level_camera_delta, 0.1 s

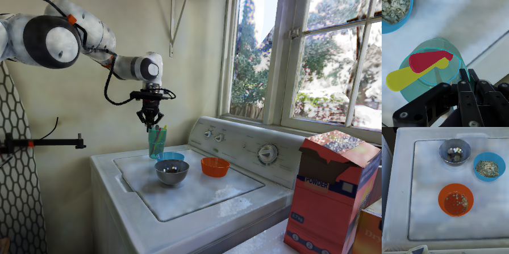R -187 182 910, -2 100 -1, -99 -2 15, 4. Camera 326, 1 17 99, 100 -6 0

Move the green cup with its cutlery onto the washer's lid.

R508510497501497496531
